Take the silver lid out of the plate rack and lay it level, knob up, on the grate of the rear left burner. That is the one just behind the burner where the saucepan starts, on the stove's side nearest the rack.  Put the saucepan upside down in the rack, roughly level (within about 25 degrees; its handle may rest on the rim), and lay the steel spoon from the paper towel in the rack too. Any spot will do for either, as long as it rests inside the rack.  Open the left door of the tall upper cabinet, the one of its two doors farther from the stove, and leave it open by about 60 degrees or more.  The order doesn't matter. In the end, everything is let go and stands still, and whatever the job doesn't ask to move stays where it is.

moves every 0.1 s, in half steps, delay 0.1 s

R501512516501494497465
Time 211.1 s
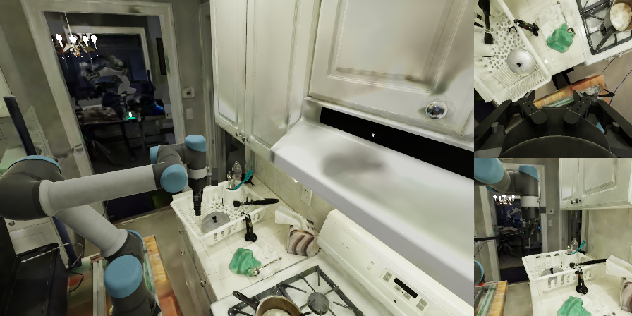C527 R461657441497600501506501400085

R504526531501488494465
R506552561502478489468
R507570578505472487483
R507588598506464484500
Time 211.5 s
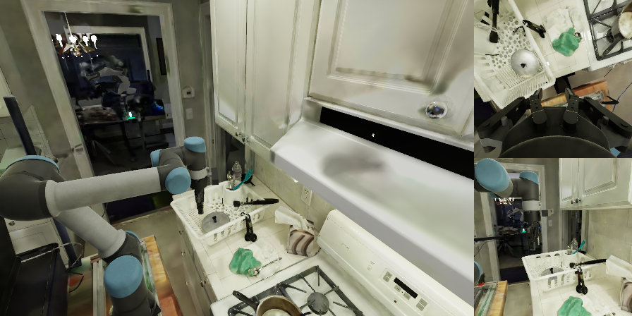C527 R462662448502600502515502401051

R508594604505462482500
R510596610504460481500
R509596608505462479500
R508590599505464482500
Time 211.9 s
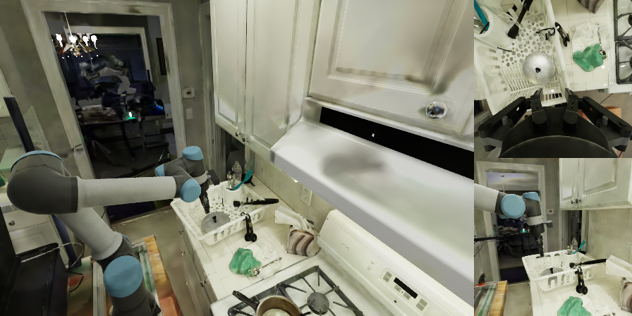C527 R465678468513599508538502408050

R505584589504466485500
R504560563502476489500
R501546543502482492500
R498524518501492497500
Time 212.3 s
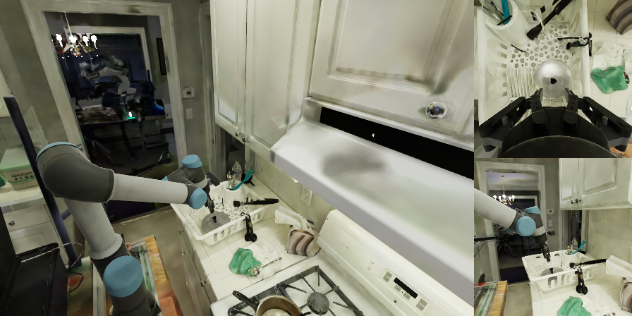C527 R466691483521597515555501417050

R496514505
R495506496
R498504497
R498504497
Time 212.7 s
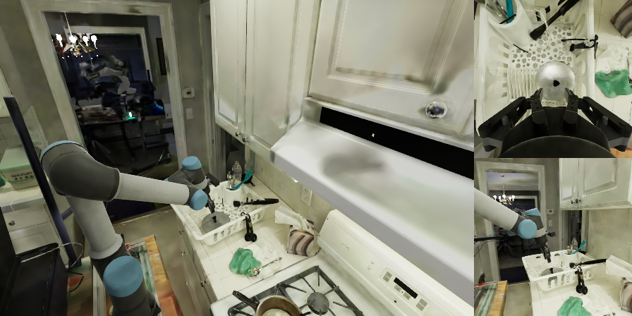C527 R466693485521596515557500418050

R498504497
R499504498
R499502498
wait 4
R506516501
R511534502
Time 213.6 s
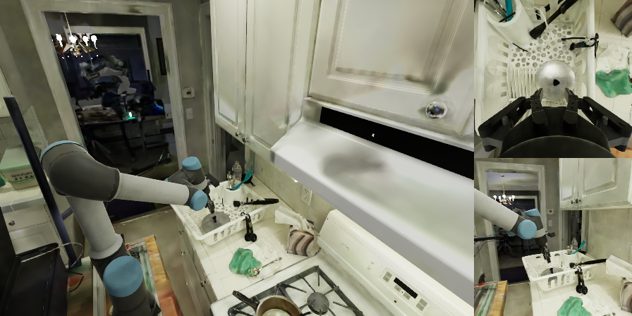C527 R466694485521597515558500418050

R519558504
R524572503
R522570504
R516560506
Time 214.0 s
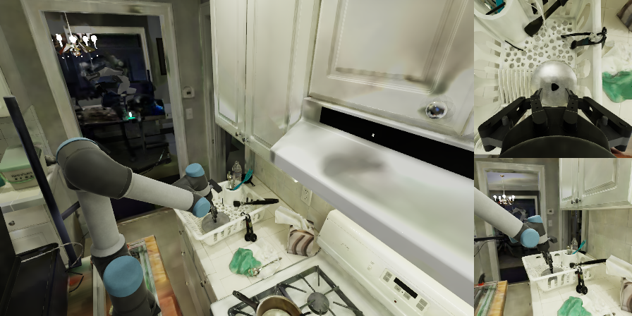C527 R469704485521597515557500418050

R510546508500500500460
R509542506500500500460
R504524502500500500460
R503512501500500500469
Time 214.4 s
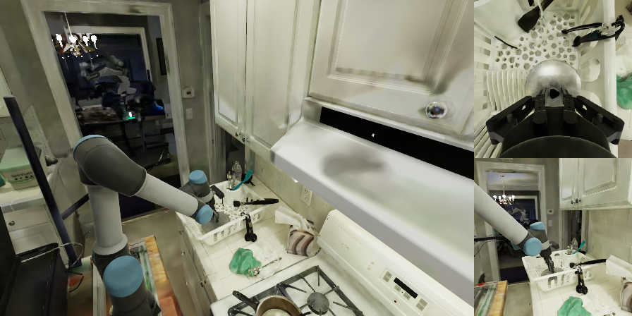C527 R472712486521596515557500418026

R500502500498500501480
R500502500498500501481
R500502500500500500481
hold
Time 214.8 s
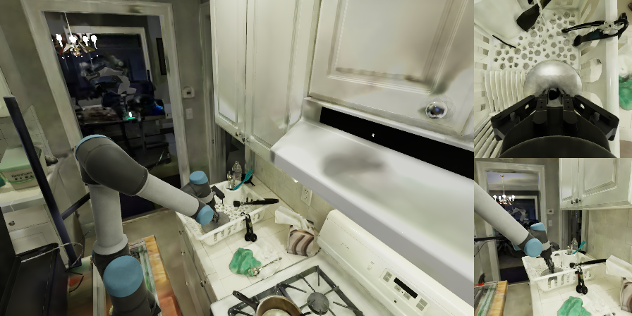C527 R472713486521597515558500418019

hold
hold
hold
R499480498
R498460501
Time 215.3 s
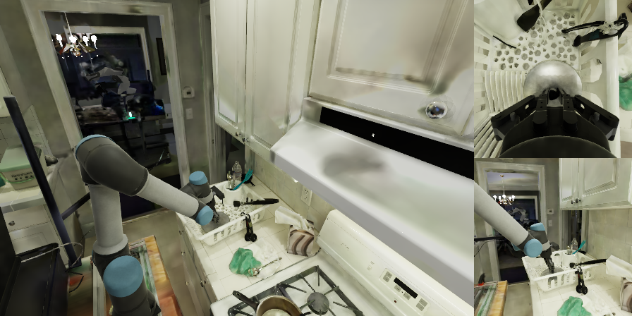C527 R472712486521597515558500418019

R499418503
R499390506
R503362501
R506354498500502500490
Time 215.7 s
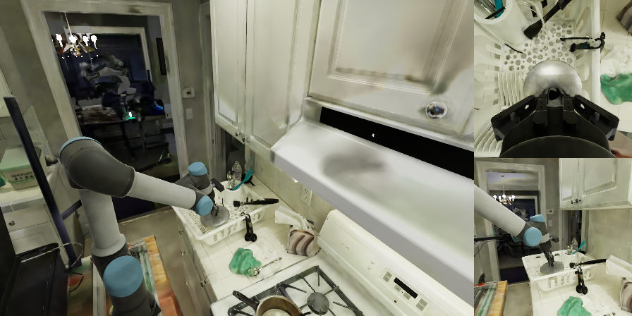C527 R471698486521597515557500418019

R538390459500508500490
R567428425500512500490
R591472393500514500490
R593486392499514503490
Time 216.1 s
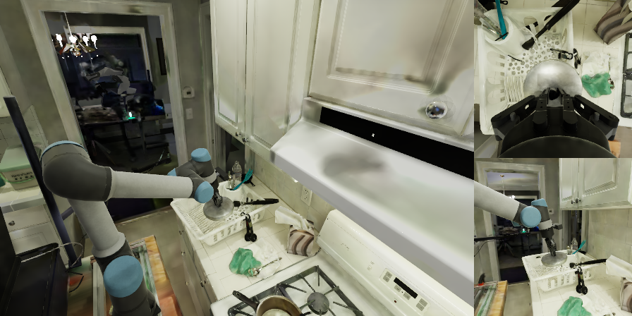C527 R479681477521597513553500415019

R594498389499516503490
R594500389499516503490
R595500388500516500490
R594500389498514501490
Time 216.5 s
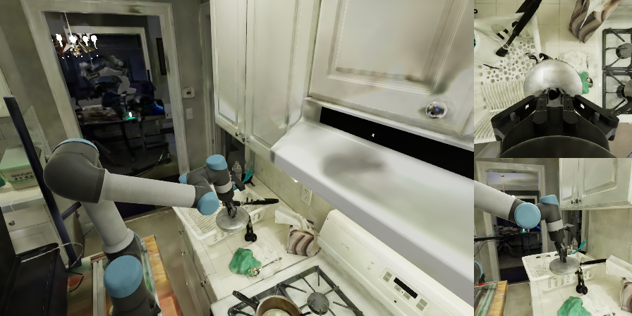C527 R496681457520598510545500411019

R586500396498514501490
R581500405499512503490
R560500432500510500490
R543498453500506500490
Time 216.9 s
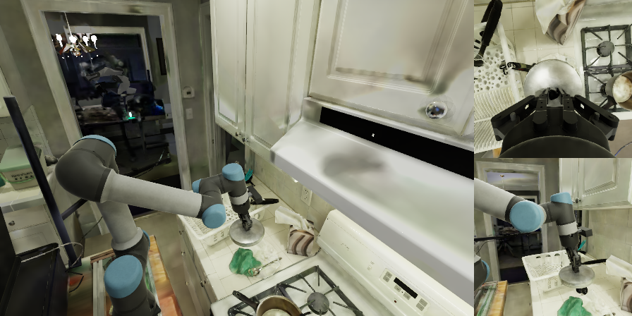C527 R511682438519598508537500407019

R520496479
R510494490
R503496501
R503496501
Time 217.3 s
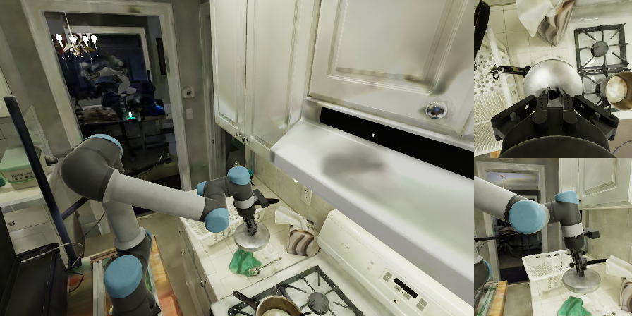C527 R515682434519598507535500406019

R503496501
R503496501
R503496501
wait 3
R516504489
R533508477
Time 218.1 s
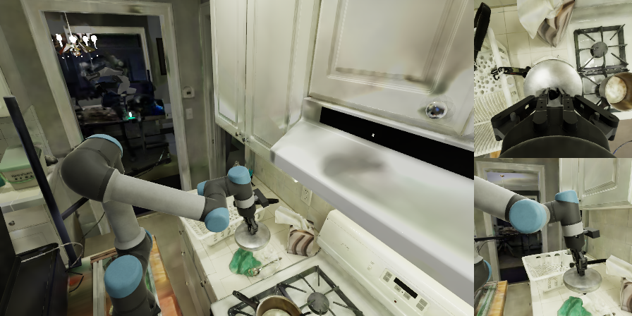C527 R516682434519598507535500406019

R567518453499498503490
R587524440499496506490
R609530425497494507490
R614532422497496507490
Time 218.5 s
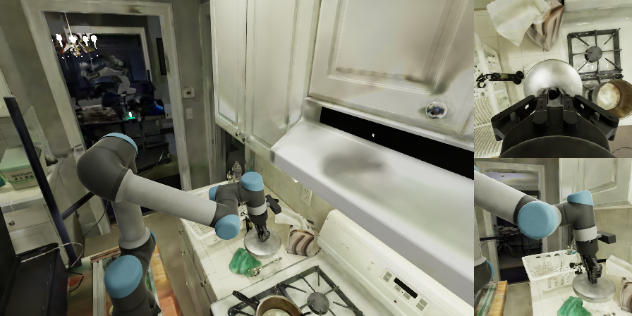C527 R528685425517598507537500407019

R620532417497496507490
R618534418497496507490
R618534418497494507490
R618536418497494507490
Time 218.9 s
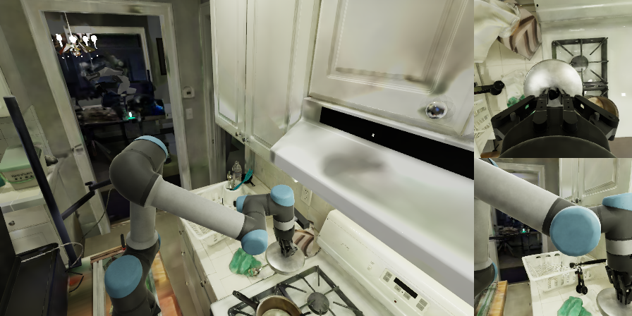C527 R550690411513599506539500408019

R615544420499494506490
R613552424498496504490
R588580444
R566600462498498504490
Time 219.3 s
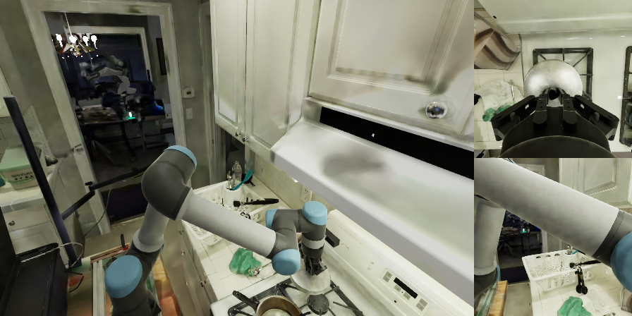C527 R571698397511599505542500409019

R535596483
R524574489
R509550496500500500526
R503540498500500500526
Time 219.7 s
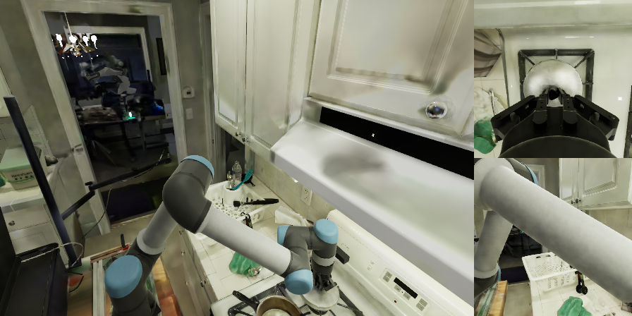C527 R578713393509599505543500410019

R500522500500500500526
R497514499500500500516
R497508499
R497506499
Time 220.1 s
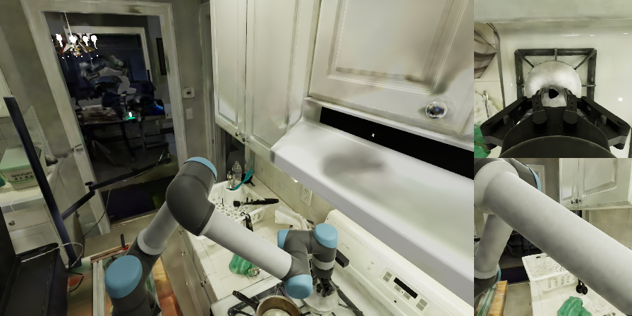C527 R579716393510599505543500410045

R497504499
R497504499
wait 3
R499480498
R498460497
R477432509500498500495
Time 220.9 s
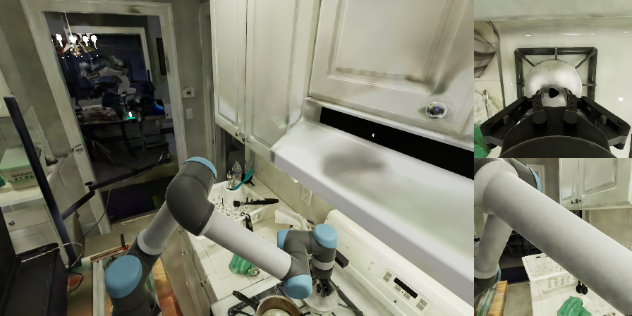C527 R578715393509599505543500410045

R456418521500496500495
R416444548498494501500
R393482567498490501500
R374508582498488501500
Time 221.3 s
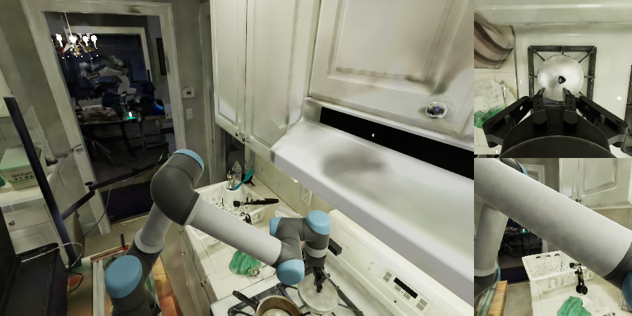C527 R568705398508600505545500411040

R376508581498488501500
R376508581498490501500
R378508580498488501500
R386506574500490500500
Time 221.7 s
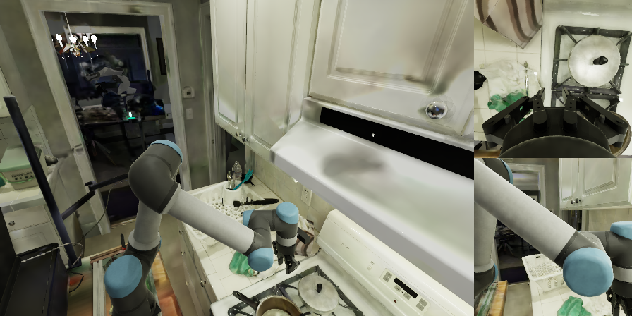C527 R545708412506600504552500414040

R394506568500490500500
R423504551500494500500
R446502538498494501500
R476498519
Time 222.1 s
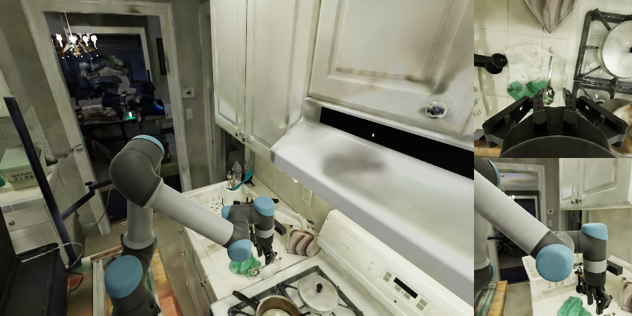C527 R527710423505600504556501417040

R490496510
R499496503
R498496501
hold
hold
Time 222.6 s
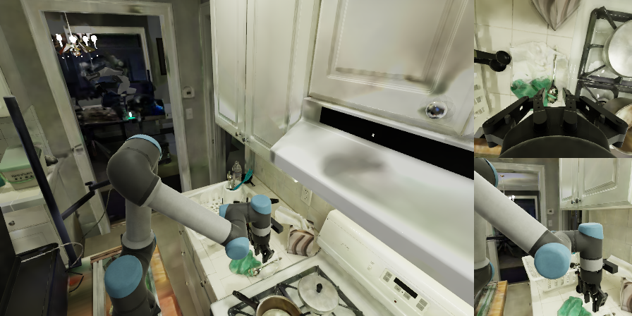C527 R525710425505600504557500418040

hold
hold
R514518510500502500482
R527536518500506500482
R544560528500508500485
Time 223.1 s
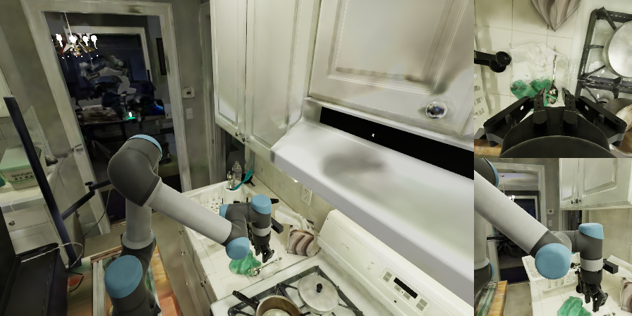C527 R526711425505600504556500417030

R550572531500510500500
R539572524500506500500
R521562512
R507542503
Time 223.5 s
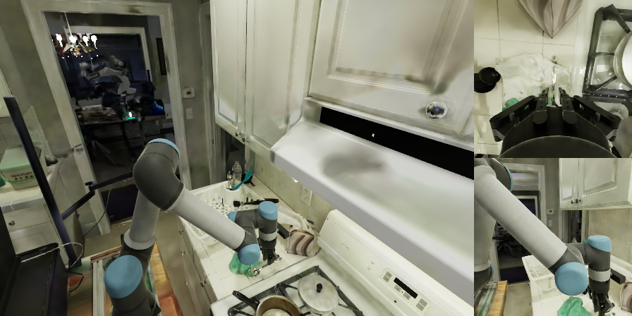C527 R534723430506600504552500415022

R503532501
R500518500
R498512501
R498506501
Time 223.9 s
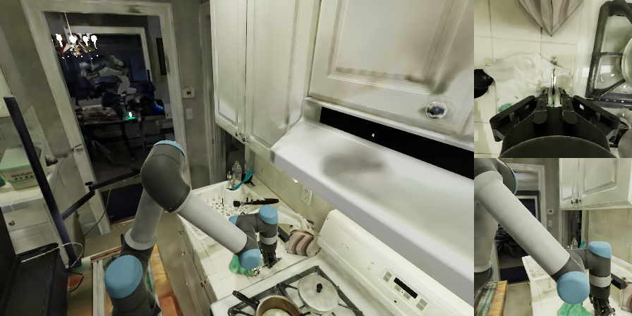C527 R535727430506600504552500415022

R498506501
R497506499
R497506499
R500504500
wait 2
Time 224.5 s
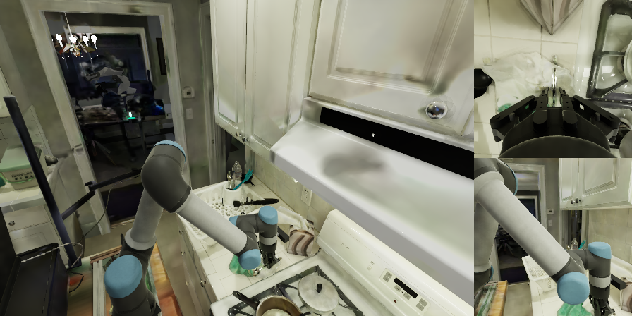C527 R534728430505600504552500415022

hold
hold
R500500500500500500478
R500500500500500500478
R500500500500500500481
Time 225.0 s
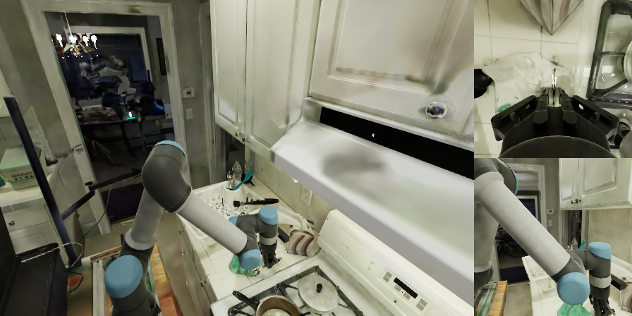C527 R534728430505600504552500415013

R500500500500500500493
R500500500500500500493
R500500500500500500493
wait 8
R497480499
R496458501
R489426502
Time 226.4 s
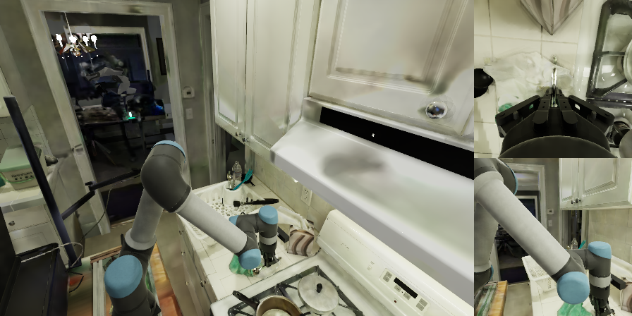C527 R534726430505600504552500415007

R485406506
R485414506
R487432506
R495464503
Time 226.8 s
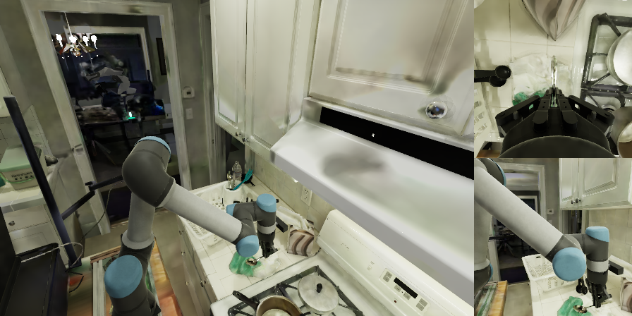C527 R531713431505600504552501415007

R499480503
R503494501
R503494501
R502496499
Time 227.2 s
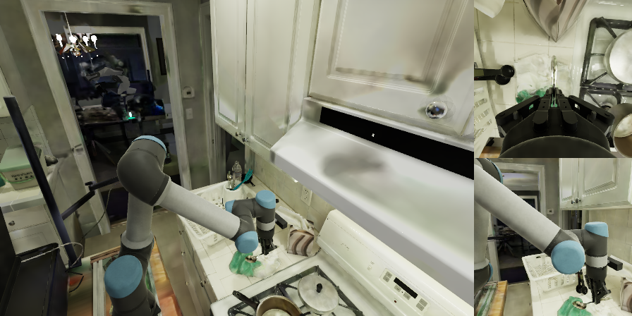C527 R531710432505600504552500415007

hold
hold
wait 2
R480490506502508499493
R461482510501514497493
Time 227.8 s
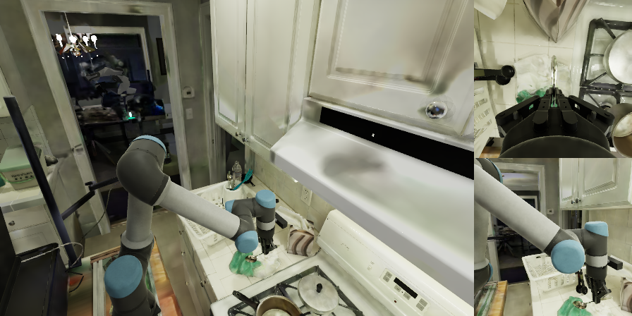C527 R531709432505600504552500414007

R423466522501528497493
R398456529501536497493
R375446538501544497493
R368442538501546497493
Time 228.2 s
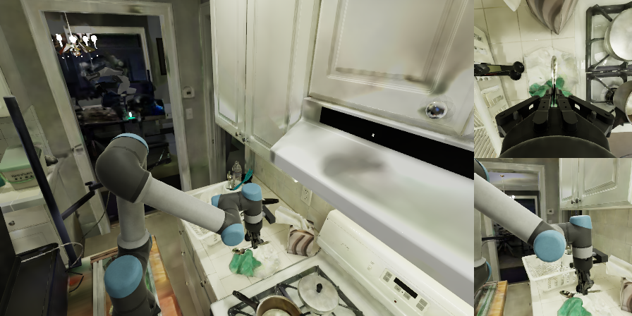C527 R516702436508600503535500406007

R364446546502550499493
R364450553502552499493
R374468575500560500493
R383480591500568500493
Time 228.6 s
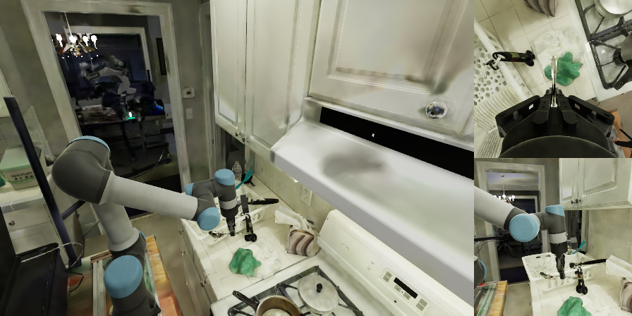C527 R492692444510599501504500400007

R396498610501576502493
R404504618502578503493
R409512626501578504493
R411512625501578504493
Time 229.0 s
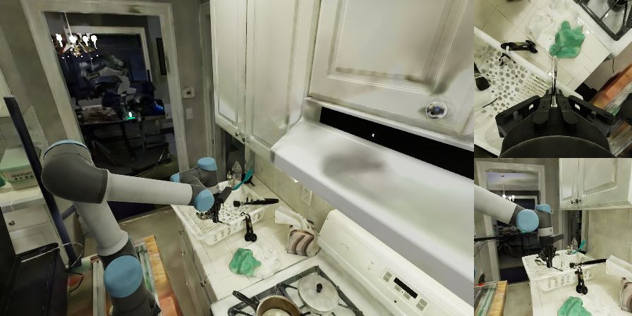C527 R473691464508600497457501410007

R417532618499574503493
R421548611501570502493
R448594570501544502493
R473624535501522502493
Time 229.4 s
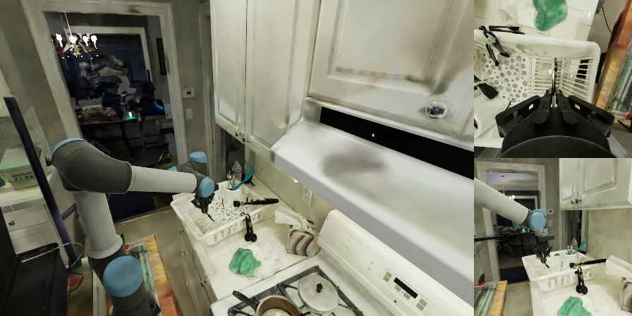C527 R459697485505600494421501438007

R495624506
R495598503
R497566499498500501516
R496550498498500501516
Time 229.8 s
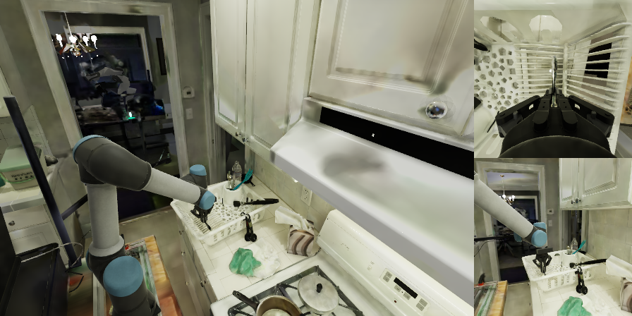C527 R457716488505600495418501443007

R496526498498500501516
R496516498499500503506
R496508498
R497506499
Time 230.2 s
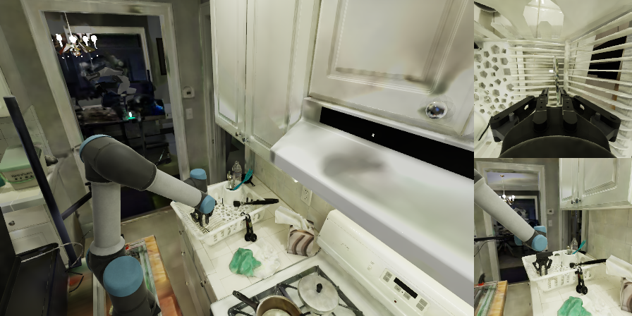C527 R457720488504600495418501443024

R496506498
R497506499
R497504499
hold
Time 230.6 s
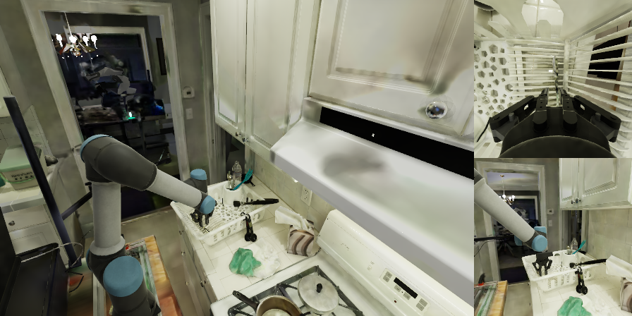C527 R457721488504600494418500443024

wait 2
R500480500
R500460500
R500418500
R501390502
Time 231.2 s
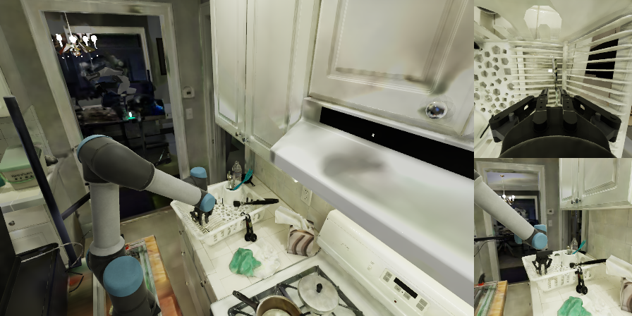C527 R456717488503600494418499443024

R509366489499498496500
R516362474497496495500
R540396431490490490500
R558432401485488486500
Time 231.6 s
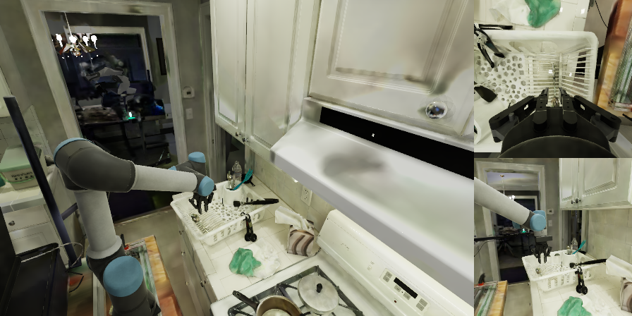C527 R458695484505600492419500441024

R572472375483484483500
R572484372481484484500
R570496366480484482500
R569498367479486480500
